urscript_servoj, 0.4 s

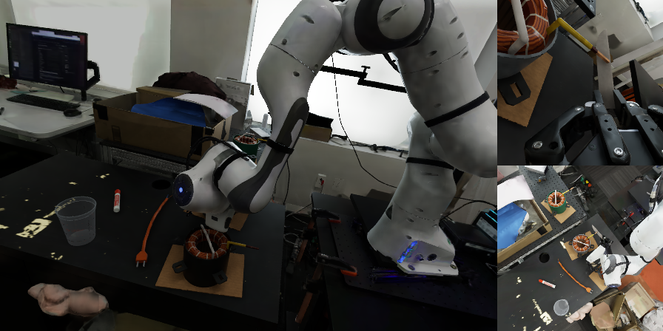R joints 6 42 4 -116 -44 102 -72, 403 -90 115, -45 -75 -48, -69 -5 73, 19. Camera 406 577 572, 6 -90 -44, -98 -14 16
servoj([0.1088, 0.7304, 0.0721, -2.0205, -0.7677, 1.7724, -1.2632])
rq_move(200)

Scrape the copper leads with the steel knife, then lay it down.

servoj([0.0969, 0.5951, 0.0885, -2.1621, -0.7516, 1.8001, -1.2431])
rq_move(255)
